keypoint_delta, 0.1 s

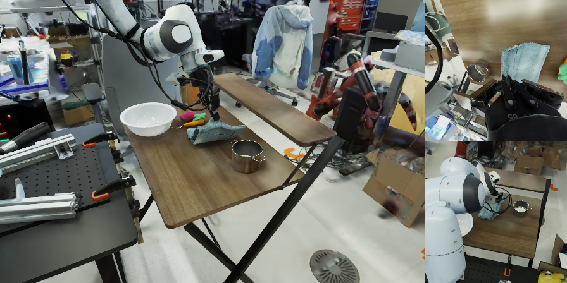R 9 401 796, 32 92 -21, -36 33 87, 9. Camera 520, 0 53 85, 100 0 0

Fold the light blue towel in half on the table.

R508499486491507516497500502
